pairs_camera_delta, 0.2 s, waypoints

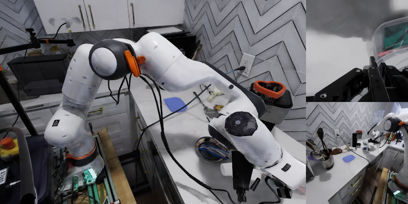R 435 272 487, 66 65 38, 31 -69 65, 8. Camera 572, -2 -82 -57

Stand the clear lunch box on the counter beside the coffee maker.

position x=+7 y=+3 z=-2 rotation rx=-0.4 ry=+0.9 rz=+0.1 grip=-8
